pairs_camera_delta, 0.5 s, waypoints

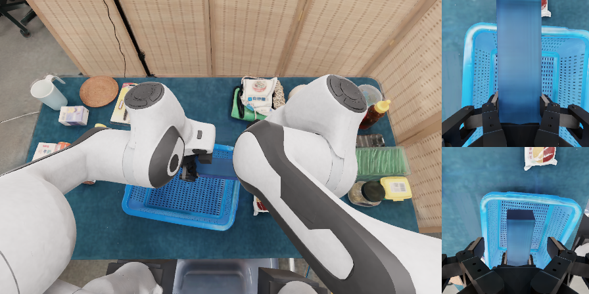R 58 30 615, -36 32 88, -6 93 -36, 85. L -70 53 683, 17 43 89, -9 90 -42, 46. Camera 839, 0 -37 -93

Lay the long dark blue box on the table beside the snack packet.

R: position x=+0 y=+0 z=+0 rotation rx=+0.1 ry=-0.2 rz=-0.3 grip=+1 | L: position x=+9 y=-7 z=-8 rotation rx=-1.5 ry=-1.1 rz=-1.9 grip=-40
